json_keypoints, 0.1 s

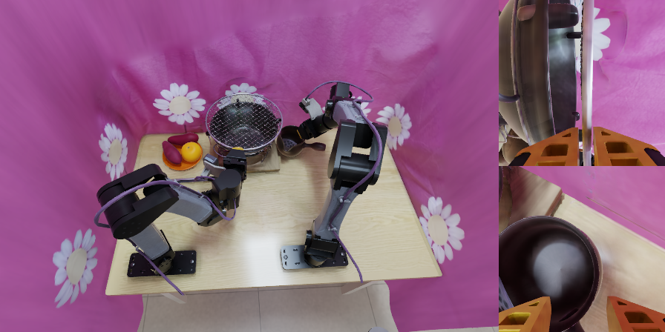R 426 -257 112, 42 36 -83, 54 -84 -9, 33. L 295 -10 176, 99 -16 -4, 4 -1 100, 5. Camera -199 -13 848, 54 -4 -84, -5 -100 1
{"right": {"points": [375.2, -300.5, 212.1, 411.8, -235.1, 114.7, 440.4, -279.9, 109.9]}, "left": {"points": [176.6, 10.1, 181.1, 295.3, -9.8, 188.6, 294.4, -9.5, 163.8]}}

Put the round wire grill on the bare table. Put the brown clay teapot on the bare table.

{"right": {"points": [383.4, -302.1, 225.8, 420.1, -237.6, 127.8, 451.0, -280.7, 125.4]}, "left": {"points": [176.6, 10.2, 181.1, 295.2, -9.8, 186.1, 294.4, -9.5, 166.2]}}
